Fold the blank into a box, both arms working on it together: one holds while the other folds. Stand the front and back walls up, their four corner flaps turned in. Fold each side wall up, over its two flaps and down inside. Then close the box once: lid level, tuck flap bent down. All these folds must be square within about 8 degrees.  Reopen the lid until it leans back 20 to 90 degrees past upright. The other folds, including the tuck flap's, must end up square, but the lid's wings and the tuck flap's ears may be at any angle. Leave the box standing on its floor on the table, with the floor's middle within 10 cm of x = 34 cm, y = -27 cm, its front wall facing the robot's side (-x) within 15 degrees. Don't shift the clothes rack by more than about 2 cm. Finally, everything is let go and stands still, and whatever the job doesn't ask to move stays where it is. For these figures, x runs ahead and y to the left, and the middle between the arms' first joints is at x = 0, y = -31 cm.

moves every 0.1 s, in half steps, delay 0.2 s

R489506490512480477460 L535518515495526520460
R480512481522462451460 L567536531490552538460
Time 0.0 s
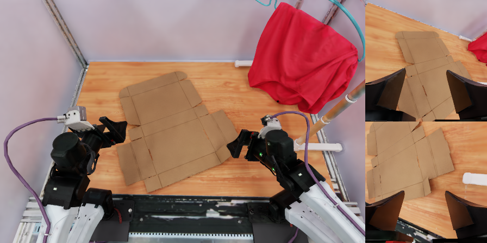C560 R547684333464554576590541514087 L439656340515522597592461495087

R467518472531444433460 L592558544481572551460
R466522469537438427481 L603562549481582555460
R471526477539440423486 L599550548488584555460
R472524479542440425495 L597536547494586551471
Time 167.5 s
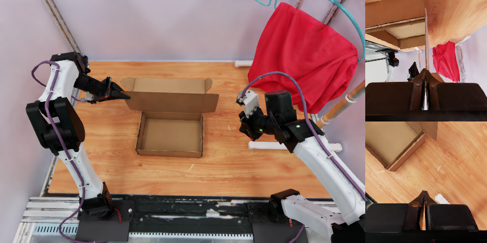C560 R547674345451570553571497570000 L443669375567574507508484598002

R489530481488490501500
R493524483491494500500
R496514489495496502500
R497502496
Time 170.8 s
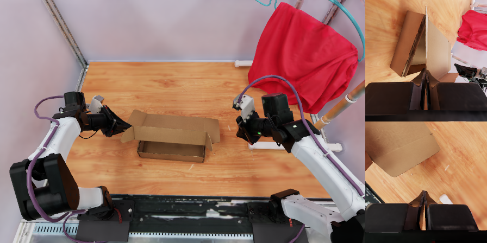C560 R545678342446571545565501576000 L447682351564562546552421533002

L482518513534502526499
L482518513532500525499
L480518512532500525499
L479516514527498522499
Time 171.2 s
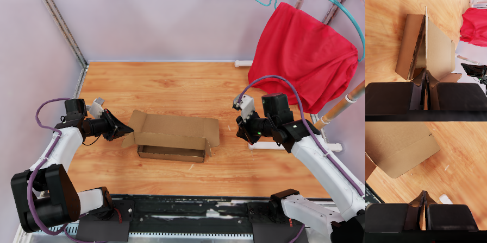C560 R545678342447571545565501576000 L447685349562559552556421522002

L479510519521498522499
L478506521517496520499
L478506521515496519499
L478506521513496518499
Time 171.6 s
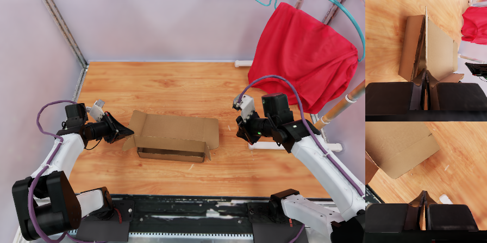C560 R545678342447571545565501576000 L447686348561557555559421517002

L478506521513496518499
L481504520512496515499
L483502516510496512499
L488502510505496507499
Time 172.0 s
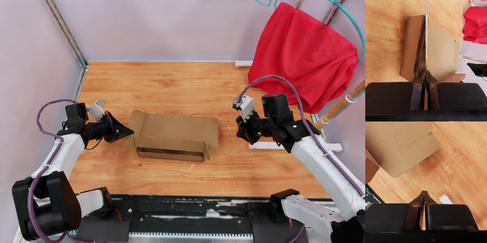C560 R545678342447571545565501576000 L446687349560557556561422515002

L493500505
hold
hold
hold
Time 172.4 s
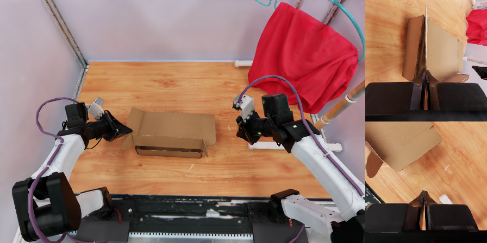C560 R545678342447571545565501576000 L444687351556558559565425512002

hold
R502498505501506498500 L501506498513500505499
R504498511503510499500 L500512500529502510499
R474496512502510501500 L502518496532502512499
R442496513502506501500 L502518496528502512499
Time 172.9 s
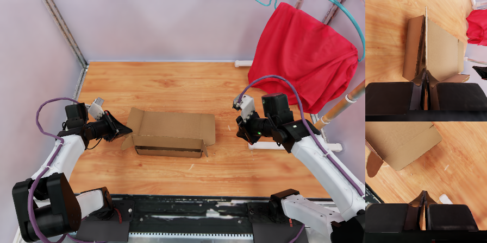C560 R545678342447572546566501575000 L444688351555557561566426510002

R413498512 L504518497521502511499
R424498513 L504512500516502508499
R425492520501508503500 L504508502511502505499
R420478529506510505500 L502504505506502505499
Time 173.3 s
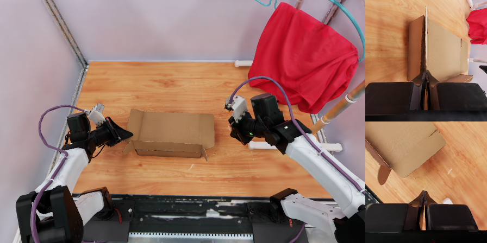C560 R538679342448573545566500575000 L444691349553552568569428501002

R402472531508508506500 L502502505
R415474527508506506500 L503500504
R418478526506508505500 L503500504
R415480527505508507500
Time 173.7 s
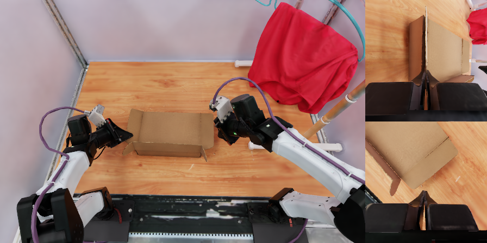C560 R527681342449574544566501575000 L444692349552551569571429499002

R400482526505506507500
R413484521505506507500
R414486519506506505500
R411484520506508505500
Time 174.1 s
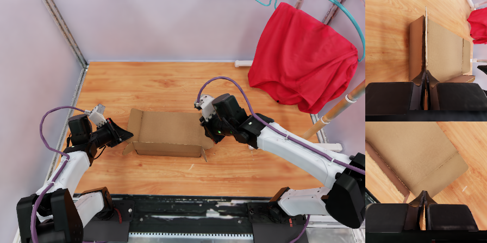C560 R515681344449574544566501575000 L444692349551550569571430498002

R395484521506506505500
R412486519505506507500
R414492515504506506500
R415492513505508507500
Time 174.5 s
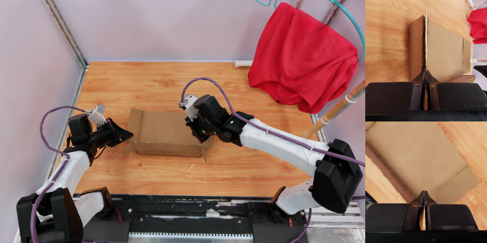C560 R503683345450574544566500575000 L444692349551551569571430498002

R396492515505506507500
R412494510506504505500
R413500503504504504500
R415502500504506504500
